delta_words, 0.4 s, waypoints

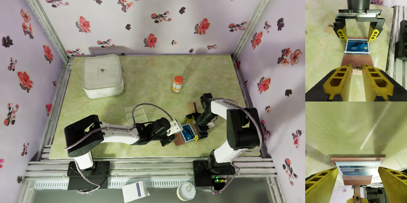R 217 949 368, -38 91 -15, 37 0 -93, 86. L 110 895 328, 69 67 27, 37 0 -93, 20. Camera 972, 0 87 50, 100 0 0

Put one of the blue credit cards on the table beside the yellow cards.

R down 3 near 3 tipright 1 open 1 L left 31 down 29 near 12 cw 1 tipright 1 close 1
